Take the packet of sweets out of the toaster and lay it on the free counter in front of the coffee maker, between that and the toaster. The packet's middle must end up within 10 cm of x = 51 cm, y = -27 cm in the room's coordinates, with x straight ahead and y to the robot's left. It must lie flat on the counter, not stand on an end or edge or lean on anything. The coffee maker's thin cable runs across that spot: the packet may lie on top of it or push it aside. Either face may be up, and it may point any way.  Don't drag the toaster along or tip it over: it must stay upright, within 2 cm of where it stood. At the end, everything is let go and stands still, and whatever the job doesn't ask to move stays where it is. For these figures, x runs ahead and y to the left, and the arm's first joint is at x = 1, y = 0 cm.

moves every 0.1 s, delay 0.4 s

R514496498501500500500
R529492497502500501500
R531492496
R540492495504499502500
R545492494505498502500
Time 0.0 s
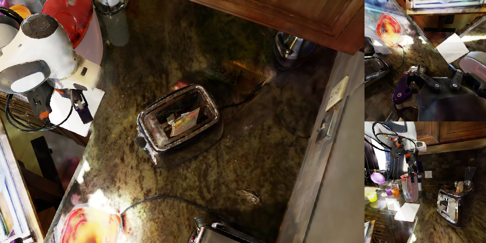C576 R437789327505597478455522587088e329702287

R551491495506498502500
R541493497505499502500
R542495499506499502500
R544495500507498503500
R549494500508498503500
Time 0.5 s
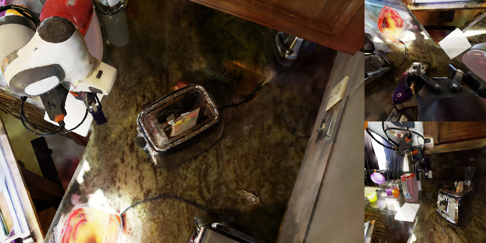C576 R448786324505598481455519587088e336701289

R540495499507498502500
R542496498507498503500
R543497499507498503500
R548495498508498503500
R538497498506498503500
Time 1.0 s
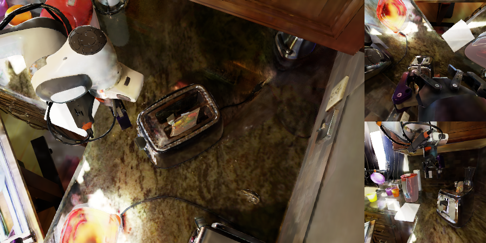C576 R463784323503599488454512588088e348701292

R540498498506498503500
R539498498506498504500
R540498499506498504500
R537498498506499503500
R527499499504499503500
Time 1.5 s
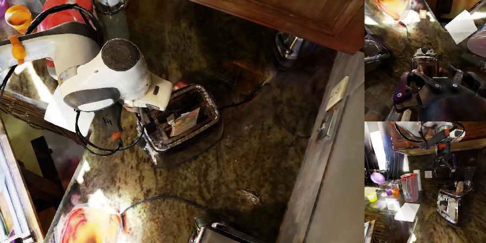C576 R479783321502600495453505588088e361703295

R522499499503499502500
R518499500503498502500
R517498500503498502500
R515498499503499502500
R514499498503499502500
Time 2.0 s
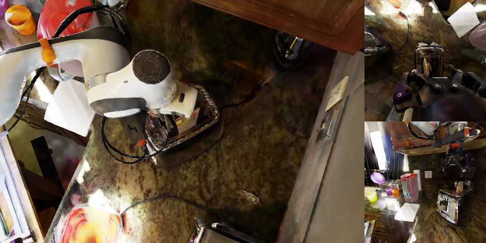C576 R490783320500600499453501588088e371706297

R513499499503499502500
R512499499503499502500
R511499499502498502500
R509499499502498502500
R506499499
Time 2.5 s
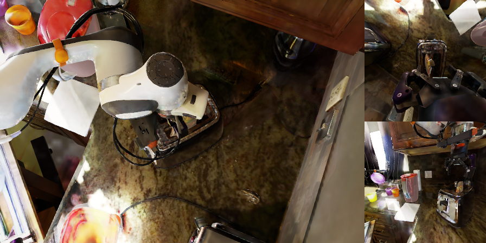C576 R494783320500600501453499588088e376708298

R504499500
R502499499
hold
hold
hold
